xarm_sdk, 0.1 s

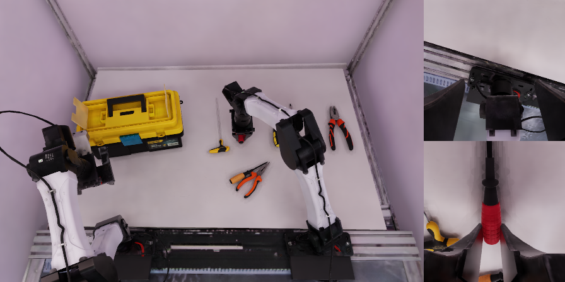R 392 -81 21, 20 0 -98, 3 -100 0, 22. L 131 360 196, 32 10 -94, 31 -95 0, 88. Camera -172 -7 975, 50 3 -87, 1 -100 -3
right.set_servo_cartesian([391.6, -81.0, 20.5, 179.9, -11.6, 1.9])
right.set_gripper_position(208)
left.set_servo_cartesian([131.0, 360.2, 196.2, 179.7, -19.5, 18.1])
left.set_gripper_position(843)

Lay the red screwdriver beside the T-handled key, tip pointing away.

right.set_servo_cartesian([393.7, -80.9, 19.6, 179.8, -12.1, 1.5])
right.set_gripper_position(366)
left.set_servo_cartesian([131.1, 360.1, 196.4, 179.7, -19.5, 18.1])
left.set_gripper_position(847)
